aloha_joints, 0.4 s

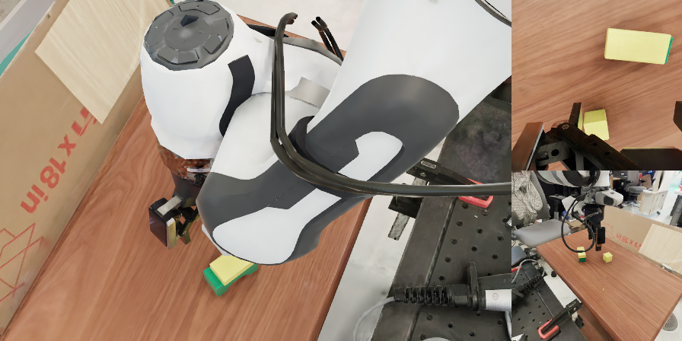R joints 6 29 0 -125 -3 155 28, 556 57 73, 0 0 -100, 33 94 0, 87. Camera 356 350 863, 20 -41 -89, -90 -44 0
[0.105, 0.508, -0.008, -2.174, -0.056, 2.704, 0.490, 0.99]

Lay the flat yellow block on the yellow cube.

[0.162, 0.440, -0.026, -2.294, -0.045, 2.752, 0.598, 1.00]
